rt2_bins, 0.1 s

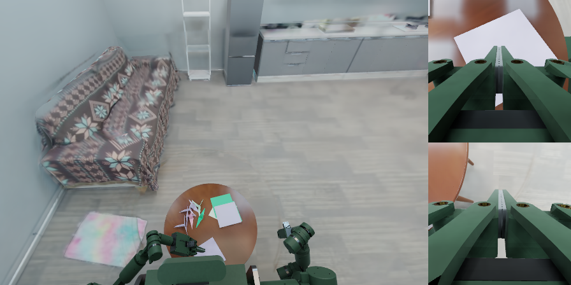R 305 -435 142, 27 -1 -96, 2 -100 1, 0. L 275 -1 55, 0 -64 -77, -100 0 0, 0. Camera -62 -45 1274, 69 -4 -72, -6 -100 0

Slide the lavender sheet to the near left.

0 128 128 128 128 128 128 255 128 127 124 128 128 128 255
